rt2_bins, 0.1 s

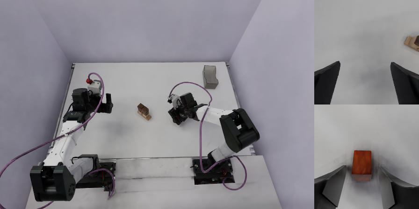R 286 -146 23, 39 40 -83, 72 -70 -1, 55. L 310 263 168, 78 -25 -57, -25 -96 8, 91. Camera -166 18 952, 51 -4 -86, -4 -100 3

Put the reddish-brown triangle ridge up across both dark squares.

0 128 128 128 128 128 128 107 128 128 128 128 128 128 0
